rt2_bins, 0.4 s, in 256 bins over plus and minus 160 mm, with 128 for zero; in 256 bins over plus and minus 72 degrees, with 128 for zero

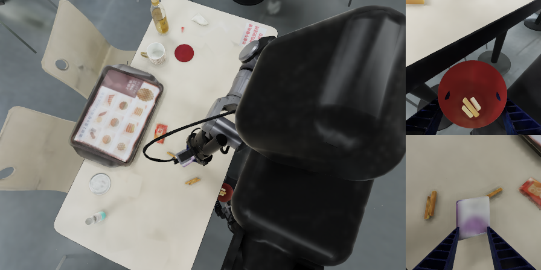R 231 62 61, 29 40 -87, 81 -58 0, 47. L 36 149 -85, 65 -55 -52, -64 -77 0, 78. Camera 161 97 928, 7 -15 -99, -92 -40 0

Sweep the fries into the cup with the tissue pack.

0 156 115 128 128 128 99 166 128 128 128 128 128 128 69
